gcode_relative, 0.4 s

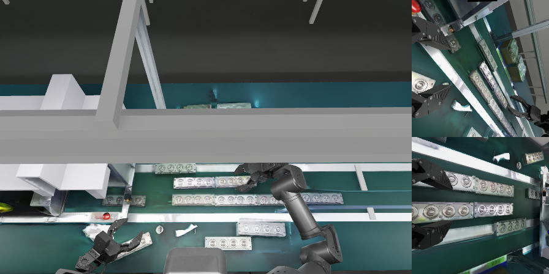R 478 -175 74, 0 59 -81, 100 1 1, 69. L 261 270 129, 67 -45 -59, -60 -79 -9, 78. Camera 54 -39 1281, 48 1 -88, 0 -100 -1

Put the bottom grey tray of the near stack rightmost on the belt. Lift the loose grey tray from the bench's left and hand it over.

T1 G91 G1 X-101.0 Y37.0 Z24.8 A-1.1 B0.2 C-0.4 S77.6
T2 G91 G1 X-58.6 Y53.0 Z-21.8 A7.9 B14.2 C-18.8 S78.3
